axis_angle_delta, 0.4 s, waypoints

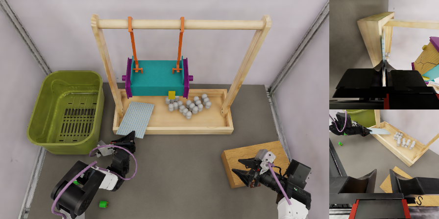R 263 -280 201, 61 75 -26, 77 -63 -1, 42. L 446 141 70, 96 8 -28, 28 0 96, 4. Camera 4 -2 1050, 50 0 -86, 1 -100 1

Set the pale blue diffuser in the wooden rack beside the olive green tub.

right position: 0.0 0.0 0.0; rotation: 0.50 0.86 -0.01 0.1; gripper: 4.4
left position: 0.0 0.0 0.0; rotation: -0.40 -0.90 0.18 0.1; gripper: 1.6
